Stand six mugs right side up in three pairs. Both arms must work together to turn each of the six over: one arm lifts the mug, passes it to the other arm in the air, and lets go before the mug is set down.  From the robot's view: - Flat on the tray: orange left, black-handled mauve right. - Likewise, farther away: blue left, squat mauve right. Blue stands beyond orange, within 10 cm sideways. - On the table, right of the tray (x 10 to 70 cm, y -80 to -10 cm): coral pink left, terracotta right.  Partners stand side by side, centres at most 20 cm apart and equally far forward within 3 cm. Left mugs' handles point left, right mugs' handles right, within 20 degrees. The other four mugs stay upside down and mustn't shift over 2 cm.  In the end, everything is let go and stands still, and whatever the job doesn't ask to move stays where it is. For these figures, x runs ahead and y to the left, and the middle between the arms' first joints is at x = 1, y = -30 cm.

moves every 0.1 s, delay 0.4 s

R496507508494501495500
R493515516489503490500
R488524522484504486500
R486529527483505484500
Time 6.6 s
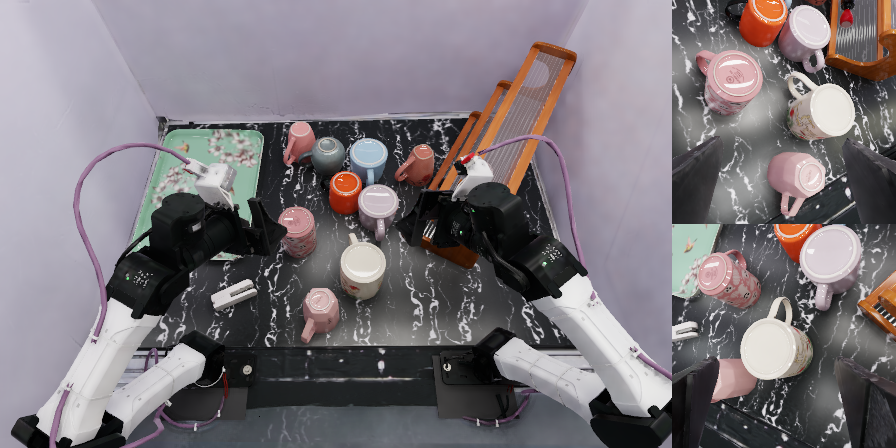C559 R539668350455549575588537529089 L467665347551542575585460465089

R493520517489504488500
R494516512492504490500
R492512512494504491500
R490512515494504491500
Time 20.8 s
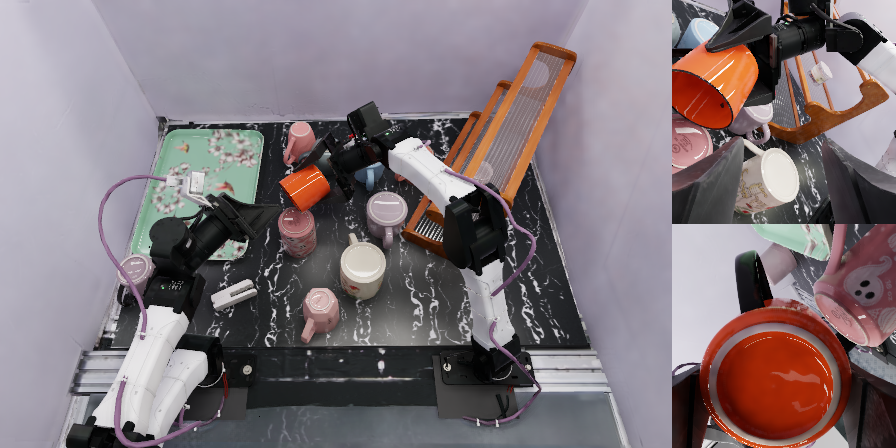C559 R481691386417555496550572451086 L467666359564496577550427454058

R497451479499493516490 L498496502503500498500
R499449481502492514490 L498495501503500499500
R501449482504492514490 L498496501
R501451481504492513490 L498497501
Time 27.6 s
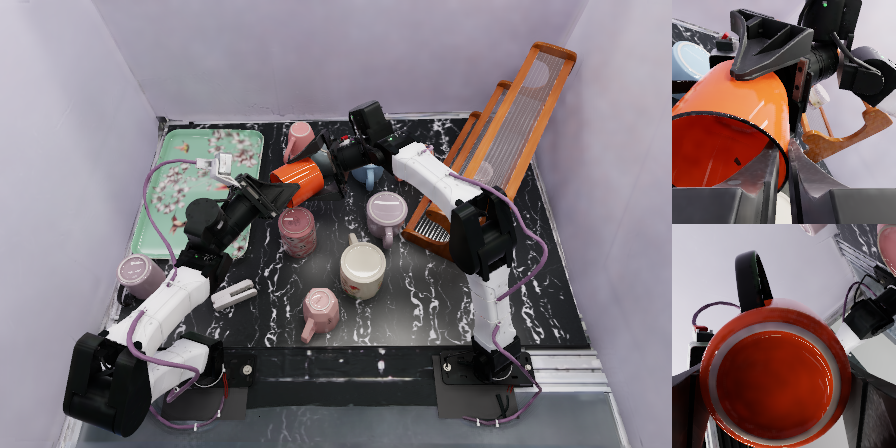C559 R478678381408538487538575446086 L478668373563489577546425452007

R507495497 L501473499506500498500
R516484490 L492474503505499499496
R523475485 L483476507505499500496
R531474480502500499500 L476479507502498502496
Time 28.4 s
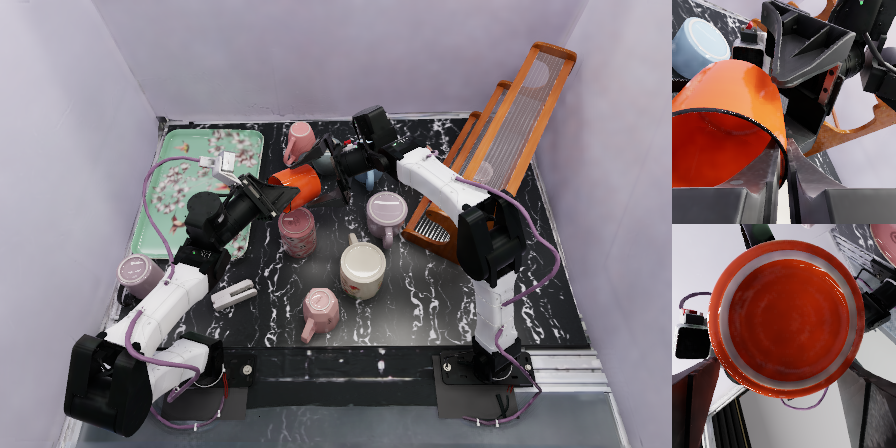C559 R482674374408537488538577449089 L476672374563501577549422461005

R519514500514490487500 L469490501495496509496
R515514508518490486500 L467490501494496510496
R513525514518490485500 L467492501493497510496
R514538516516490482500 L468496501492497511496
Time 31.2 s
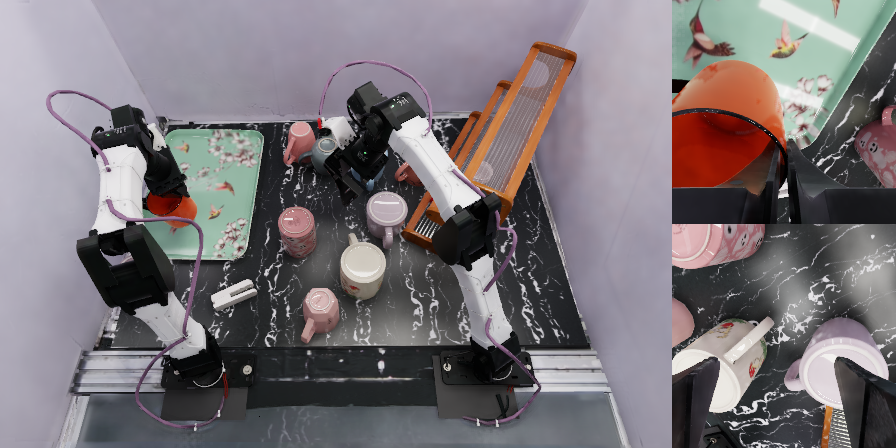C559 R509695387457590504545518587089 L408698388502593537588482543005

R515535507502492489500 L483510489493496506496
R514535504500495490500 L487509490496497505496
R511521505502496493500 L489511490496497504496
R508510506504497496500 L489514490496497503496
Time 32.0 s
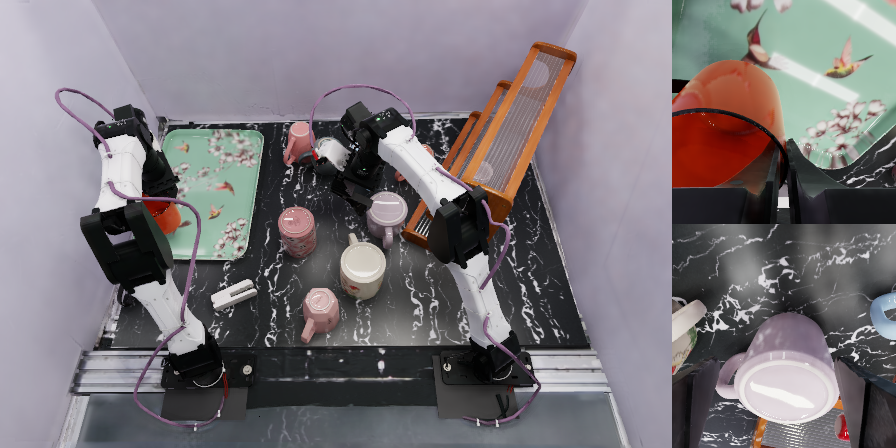C559 R515711392472596504527504596089 L400706388491597523587496548005

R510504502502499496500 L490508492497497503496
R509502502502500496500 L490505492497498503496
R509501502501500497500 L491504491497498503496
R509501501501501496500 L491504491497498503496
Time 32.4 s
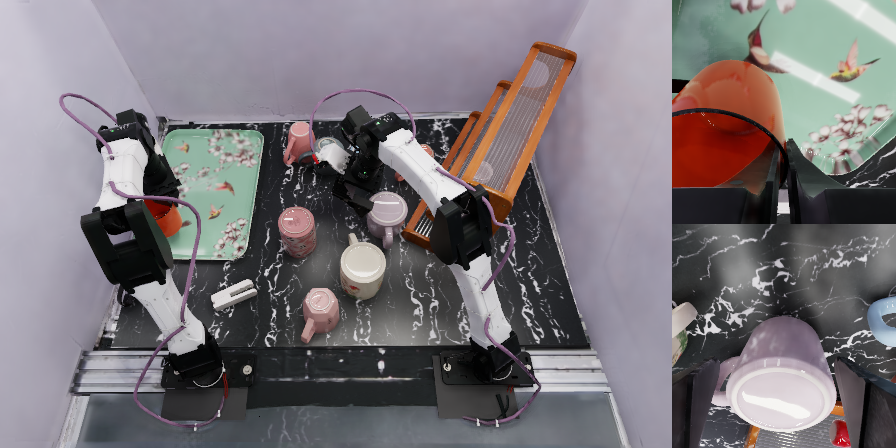C559 R515713392472596505525502597089 L399709388491597523587497549005

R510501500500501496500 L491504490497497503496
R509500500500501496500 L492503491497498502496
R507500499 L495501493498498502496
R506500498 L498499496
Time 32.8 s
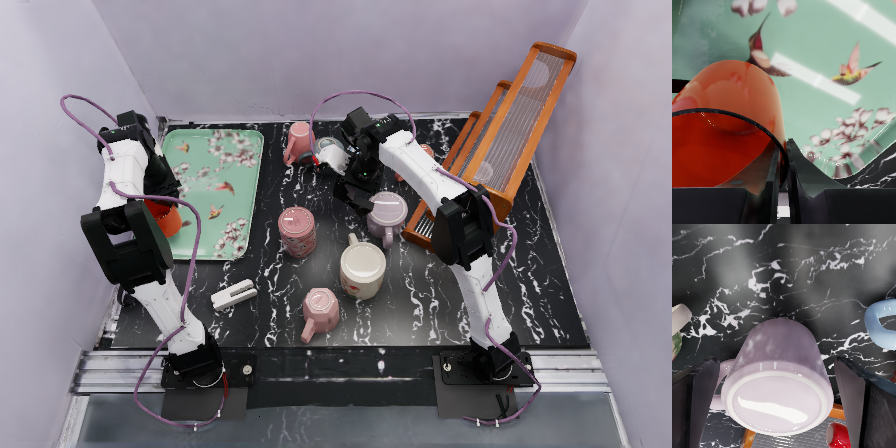C559 R516714392472596506524501597089 L399710388490597523587497549005

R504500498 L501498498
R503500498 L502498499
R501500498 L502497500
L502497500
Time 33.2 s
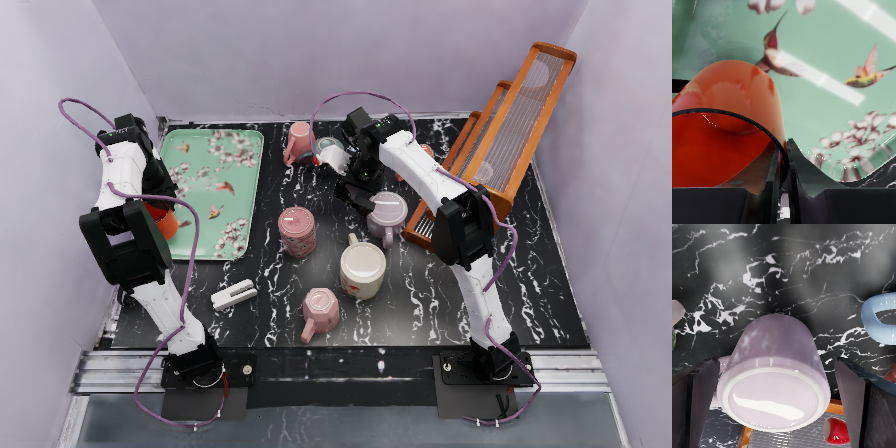C559 R517714393475596507525499597089 L396711386487597520586501551005

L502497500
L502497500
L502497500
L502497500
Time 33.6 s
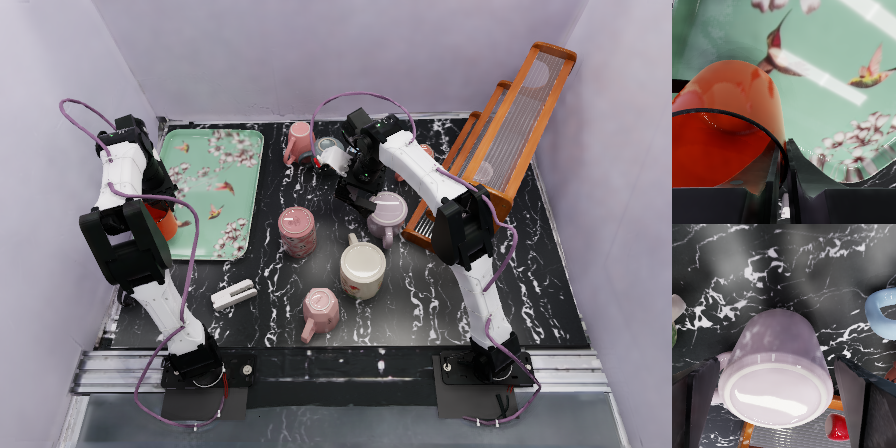C559 R518714392476597506525500597089 L396711386487597520586501551005

L502497500
L502497500
R502513499498500494500 L502503500502500499496
R505526498496501487500 L501509501504500498496
R509535498495501480500 L501514501505500497496
R509544498493501475500 L501513504508500497496
R508545494492501478500 L499506507509500498496
R511543490491502480500 L497502509509500499496
R515542489491502482500 L495500510508500500496
R514534493493503484500 L495501509507500500496
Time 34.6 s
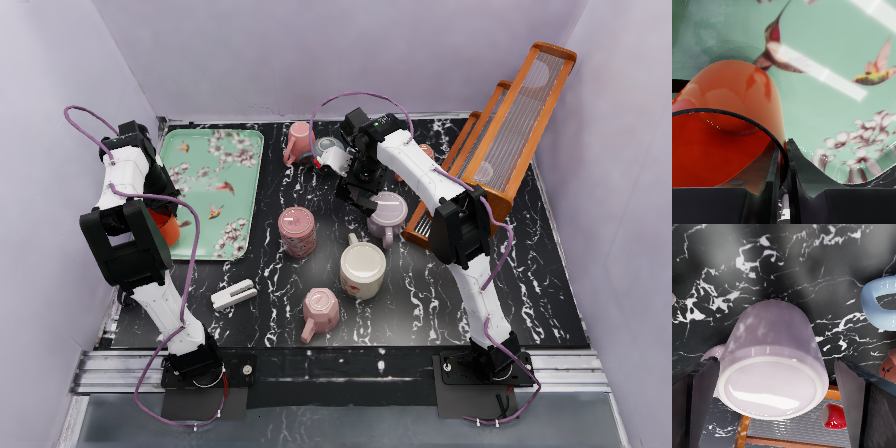C559 R519716393485599507525497597089 L398716384490598518586500551005

R510528496496503487500 L495502506506500500496
R509526497497502490500 L496501505505500499496
R509526497497502492500 L496500505505500499496
R510527496497501493500 L496499506505500500496
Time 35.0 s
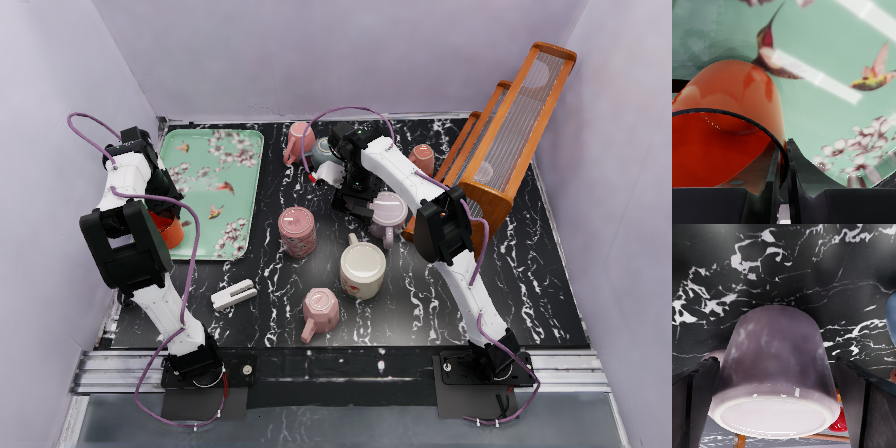C559 R521723391499600500524500597089 L398718385490597522586498550005

R510528497498501494500 L496500505504500500496
R509525498499501495500 L496501504504500500496
R508519499499502497500 L496501504504500500496
R505510501 L496502504504500500496
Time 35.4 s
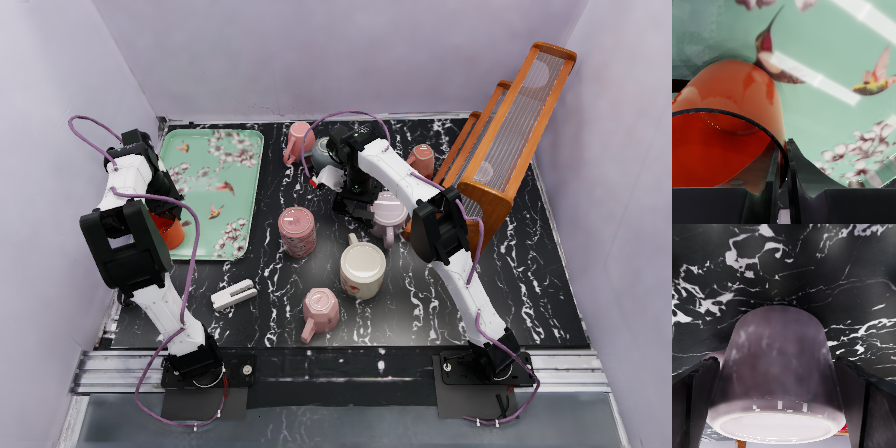C559 R522726390504600499525500597089 L398719385490597522586497551005

R503505501 L496501504503500499496
R501503500 L496501505503500499496
R501503500 L496501505503500499496
R502503500 L496501505503500499496
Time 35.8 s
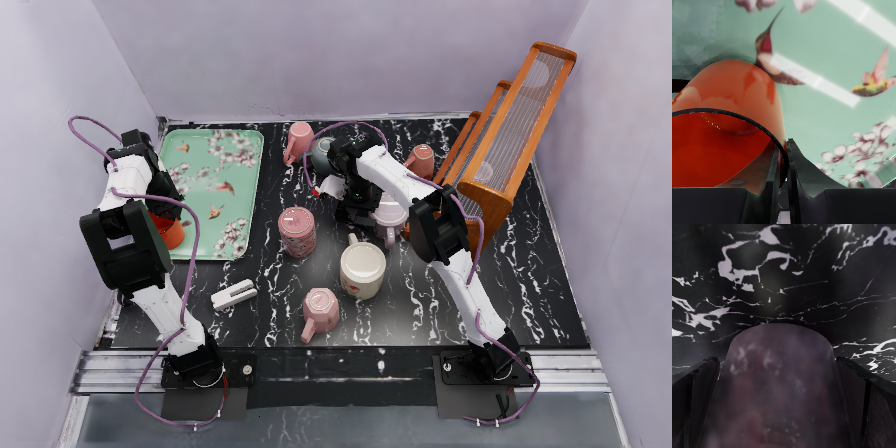C559 R524732389507600496524502597089 L398719385490597523586497551005

R502503500 L496501504503500500496
R502503499 L497501504
R502503499 L500502502
R502502499 L501501500
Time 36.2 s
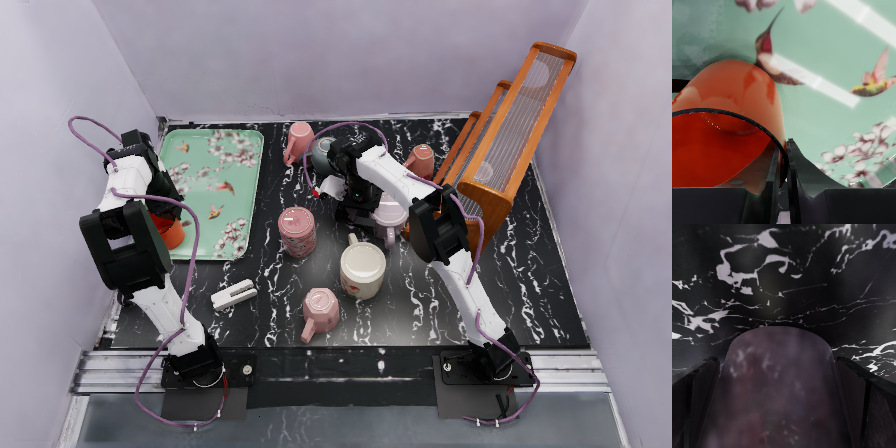C559 R524732389507600497524501597089 L398719385490597524586496551005

hold
hold
hold
R500499500501500499487
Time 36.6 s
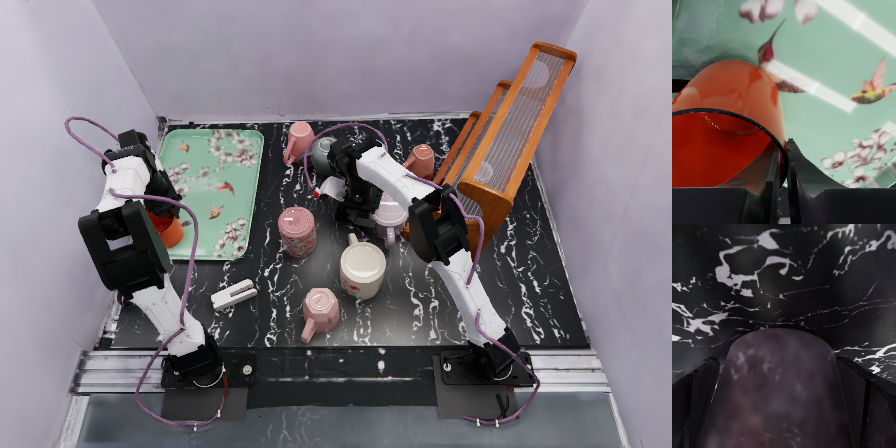C559 R524733389507600497525501597089 L397719386490596526586495551005

R500499500500499500487
R500499500500499500489
R501499500500500500489
R500499500500499500489
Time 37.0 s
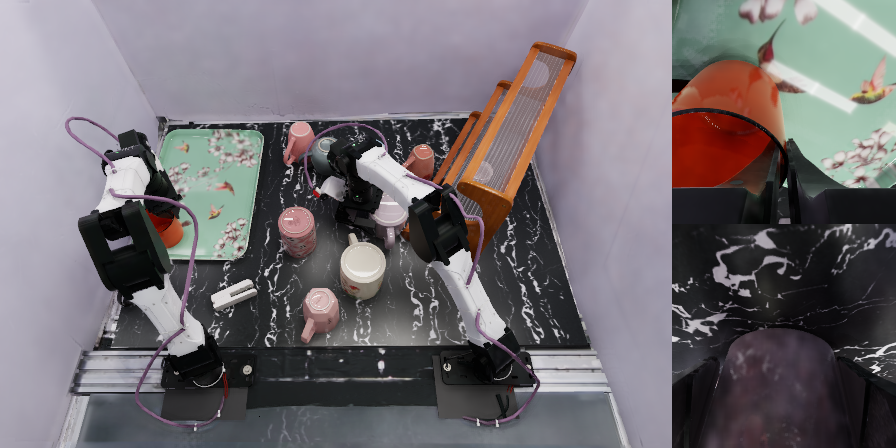C559 R524733389508600497526501597088 L397720386490596526586495551005

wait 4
L501501500500500499530
L501501500500500499530
L501501500500500499526
hold
hold
hold
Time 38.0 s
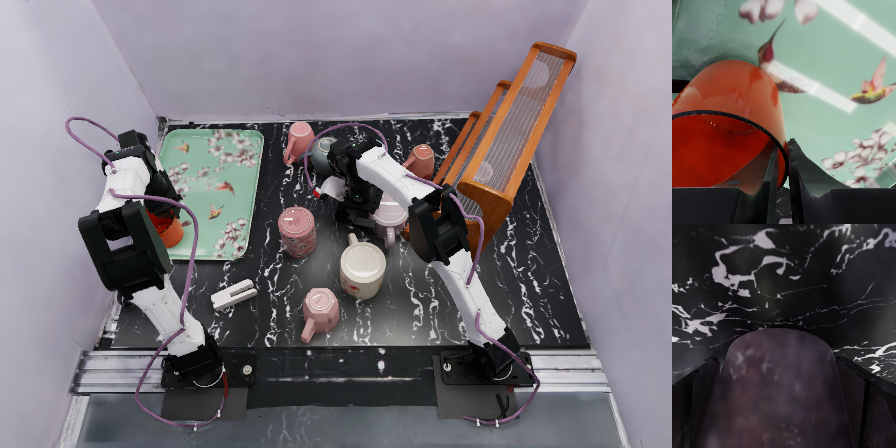C559 R524733389508600497526501597088 L397720386490596526586495551032

hold
R500485500500501500490 L501490499
R499471500 L501481499
R497453502503506507490 L505468497501499497500
R496441502504510513490 L508455498502498494500
R499443498504513517490 L516452496505498490524
R499437499505516521490 L523455491507497485524
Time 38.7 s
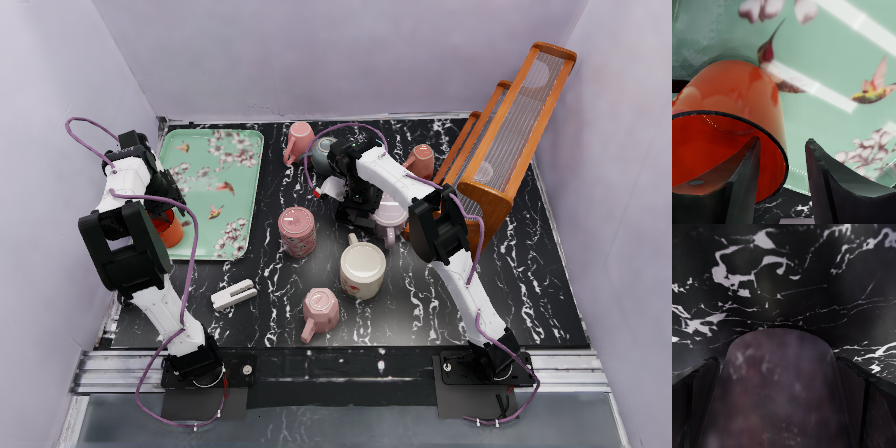C559 R524731390507600497526501597088 L397720385490596525586496551034

R496435502508517524490 L529463486507497482517
R492439501507517526490 L531468486507496480500
R485450498505516527490 L534473485507496478500
R478459498503515528490 L537478483506497477500
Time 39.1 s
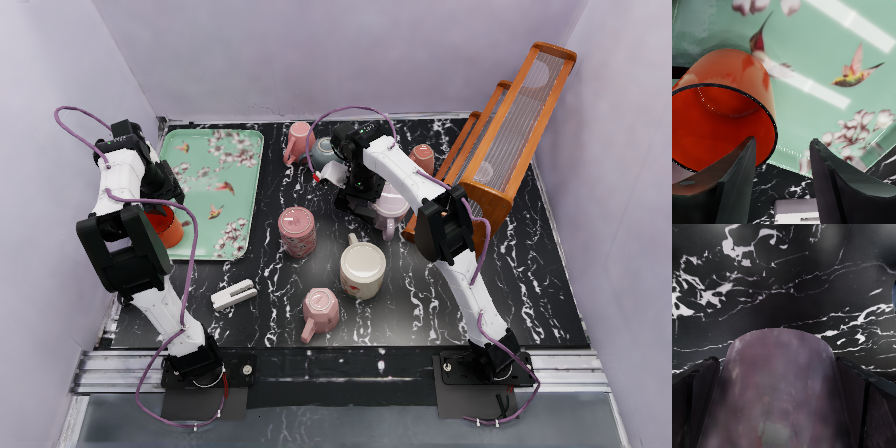C559 R524718391496600502532499595088 L400709386496595529586488549057

R470467497500515530490 L540481479505497476500
R465467496499514531490 L541480478506498476500
R460468495497514533490 L542479476506498477500
R457466494496513534490 L543478474507499477500
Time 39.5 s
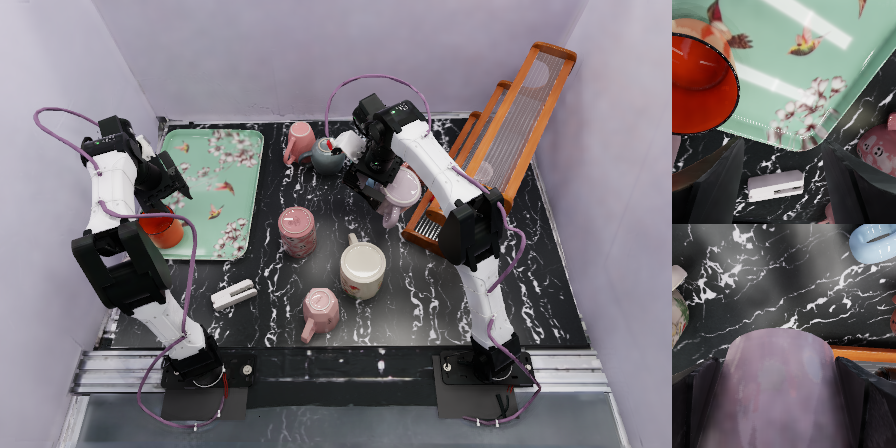C559 R524701390477597512546500589088 L408700383511592538582470549058

R463471497497510528490 L531483482505499482500
R461472497497509528490 L531485482504499482500
R459472496496508528490 L532486482504500481500
R462476496496506525490 L529491483502500483500
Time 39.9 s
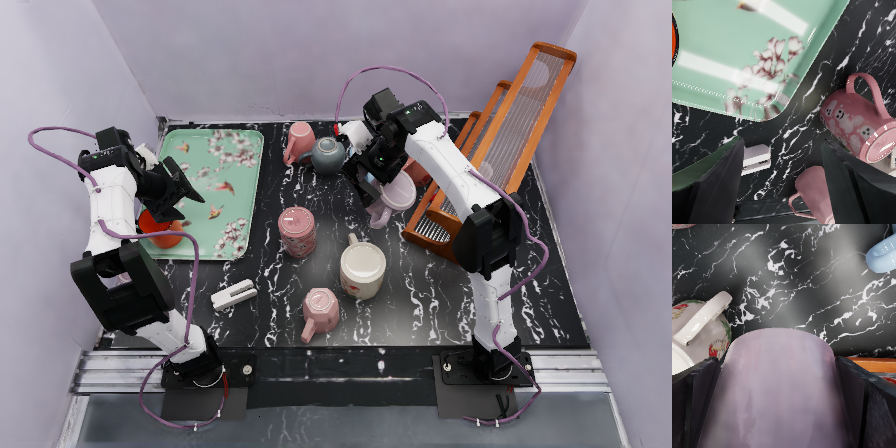C559 R518696387459590513556513582088 L419695375527586544575452547058

R458473494495506527490 L531486481504500483500
R455470493495506530490 L533483481506500482500
R458471492496504528490 L531487482504501483500
R455467488496503529490 L534485481504501482500
